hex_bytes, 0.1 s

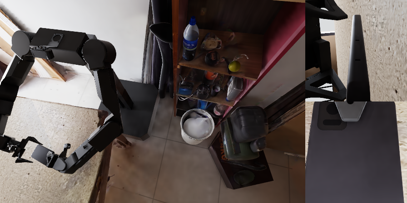R -790 925 108, 81 50 -29, -33 0 -94, 99. L -698 922 81, -91 27 33, 25 96 -9, 11. Camera 1068, -11 91 39, 99 12 0

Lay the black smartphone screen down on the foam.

7C17E68288157E2801000800800800800800800FFF
